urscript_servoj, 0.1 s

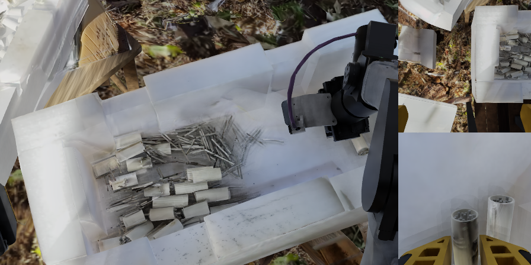R joints -30 128 79 -27 -10 -111, 398 -347 19, 28 4 -96, 95 -14 27, 20. L joints 13 78 98 -83 7 11, 279 193 377, 47 -1 -88, 0 -100 2, 93. Camera 67 8 887, 40 -14 -91, -33 -94 0
servoj([-0.5201, 2.2410, 1.3765, -0.4736, -0.1780, -1.9391]) # right
rq_move(201) # right
servoj([0.2277, 1.3583, 1.7099, -1.4469, 0.1176, 0.1861]) # left
rq_move(0) # left

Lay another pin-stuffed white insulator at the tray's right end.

servoj([-0.5201, 2.2410, 1.3751, -0.4717, -0.1780, -1.9391]) # right
rq_move(224) # right
